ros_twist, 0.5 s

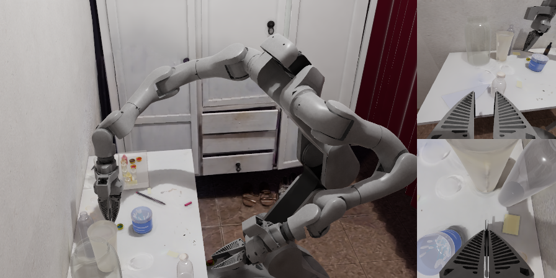R 583 -161 69, 8 19 -98, 92 -39 0, 5. L 339 230 139, 76 -35 -55, -42 -91 0, 41. Base. Camera 775 1145 1299, -34 -75 -56, -91 41 0

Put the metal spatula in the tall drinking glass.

right_twist: {linear: {x: 0.024, y: -0.031, z: 0.147}, angular: {x: 0.48, y: -0.31, z: -0.52}}
right_gripper: {position: 0.000}
left_twist: {linear: {x: 0.000, y: 0.000, z: 0.000}, angular: {x: 0.00, y: 0.00, z: 0.00}}
left_gripper: {position: 0.042}
cmd_vel: {linear: {x: 0.000, y: 0.000}, angular: {z: 0.000}}
